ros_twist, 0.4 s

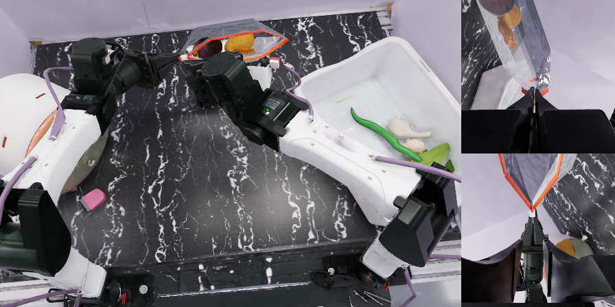R 416 59 265, 83 31 -46, -47 -5 -88, 29. L 483 110 228, 70 -61 -36, 48 4 88, 2. Camera 17 10 825, 35 -2 -94, -9 -100 -1

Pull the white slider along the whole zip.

right_twist: {linear: {x: 0.064, y: 0.005, z: -0.035}, angular: {x: 0.11, y: 0.00, z: 0.08}}
right_gripper: {position: 0.025}
left_twist: {linear: {x: 0.001, y: 0.001, z: -0.001}, angular: {x: 0.01, y: 0.00, z: 0.01}}
left_gripper: {position: 0.000}
